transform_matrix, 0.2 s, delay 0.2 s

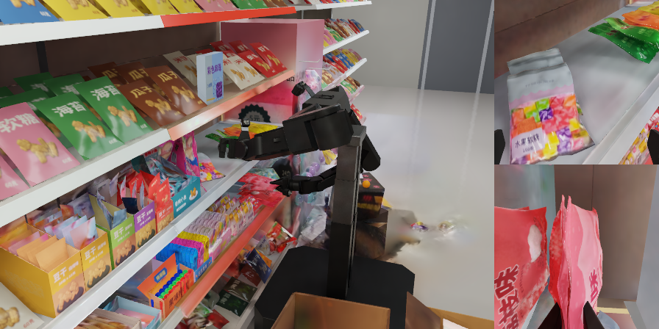R 278 -201 -200, 99 11 -9, 9 1 100, 13. L 247 309 140, 72 -66 -22, -69 -70 -18, 99. Camera -393 1723 644, 36 -87 -34, -92 -38 0
right matrix: -0.113 0.088 0.990 0.278 0.994 0.011 0.113 -0.201 -0.001 0.996 -0.089 -0.200; gripper: 0.013
left matrix: 0.032 -0.694 0.719 0.247 -0.284 -0.696 -0.659 0.309 0.958 -0.184 -0.220 0.140; gripper: 0.099

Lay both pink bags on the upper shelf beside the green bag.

right matrix: -0.145 0.024 0.989 0.260 0.989 0.004 0.145 -0.199 0.000 1.000 -0.025 -0.171; gripper: 0.006
left matrix: 0.029 -0.703 0.711 0.247 -0.284 -0.688 -0.668 0.307 0.958 -0.182 -0.220 0.138; gripper: 0.100
